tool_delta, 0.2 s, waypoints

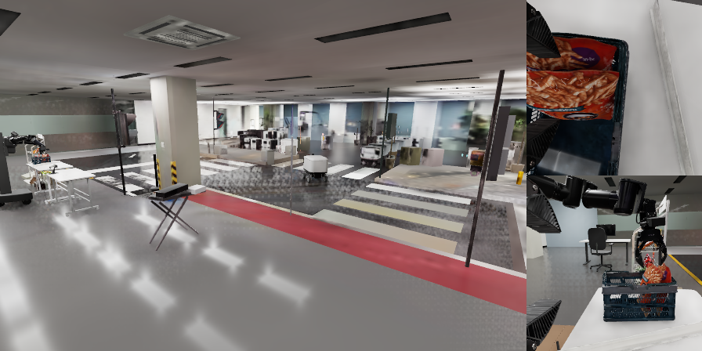R -4779 760 5739, -77 22 59, 18 97 -13, 76. L -5072 888 6199, 5 99 10, -45 11 -89, 70. Camera 1100, 0 22 98, 100 0 0

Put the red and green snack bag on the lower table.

R500500500500500500501 L499503525499500500501
